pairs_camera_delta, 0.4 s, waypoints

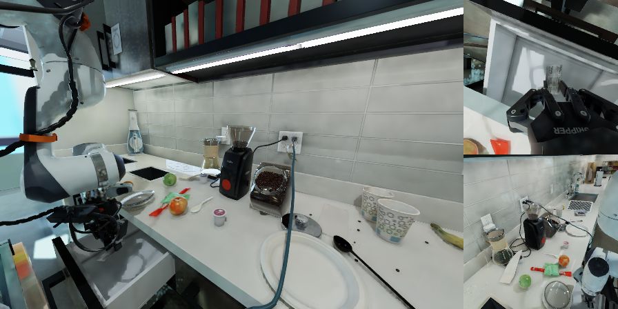R -402 311 498, 13 98 12, -97 10 20, 35. Camera 355, 4 -98 -21

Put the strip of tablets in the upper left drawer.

position x=-5 y=+62 z=+14 rotation rx=+0.1 ry=-0.3 rz=+0.6 grip=-10
